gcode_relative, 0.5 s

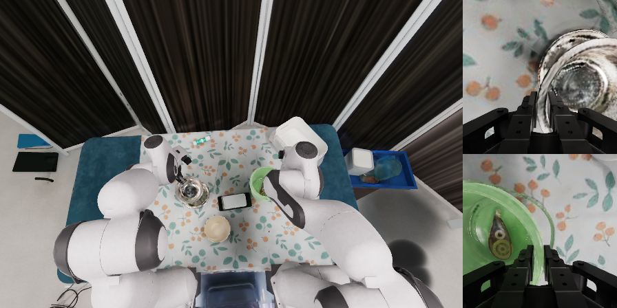R 381 -222 178, -1 3 -100, -9 -100 -3, 10. L 434 235 93, -13 -12 -98, -71 -68 17, 11. Camera 70 15 1187, 41 -2 -91, -4 -100 0

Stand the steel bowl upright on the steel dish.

T1 G91 G1 X-12.1 Y-24.1 Z-14.2 A0.1 B0.0 C1.1 S0.2
T2 G91 G1 X-0.7 Y-4.8 Z-1.1 A0.0 B0.0 C0.0 S0.2
